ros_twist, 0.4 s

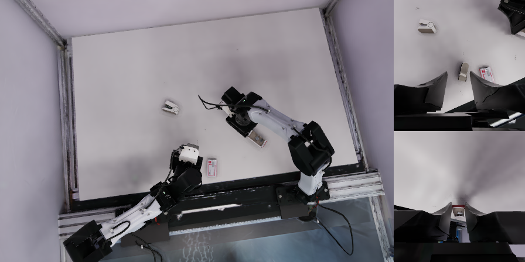R 268 -135 32, -4 -3 -100, 66 -75 0, 32. L 190 108 79, 77 -31 -56, -38 -92 -2, 55. Camera 61 96 1163, 20 -3 -98, -14 -99 0

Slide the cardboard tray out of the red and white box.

right_twist: {linear: {x: -0.002, y: -0.105, z: 0.000}, angular: {x: 0.02, y: 0.01, z: 0.69}}
right_gripper: {position: 0.027}
left_twist: {linear: {x: 0.006, y: 0.003, z: -0.037}, angular: {x: -0.02, y: 0.00, z: -0.07}}
left_gripper: {position: 0.044}
